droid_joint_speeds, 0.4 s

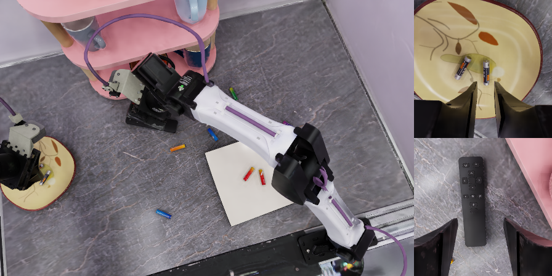R joints 37 141 129 -42 -12 -20, 450 80 71, 31 53 -79, 88 -48 2, 60. L joints 19 110 83 -52 18 59, 369 411 59, 26 -24 -94, -66 -75 1, 20. Camera 155 13 746, 27 -8 -96, -26 -97 1

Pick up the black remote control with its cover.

[0.01, 0.00, 0.00, 0.00, 0.02, 0.01, 0.30, 0.00, 0.00, 0.00, 0.00, 0.00, 0.00, 0.76]
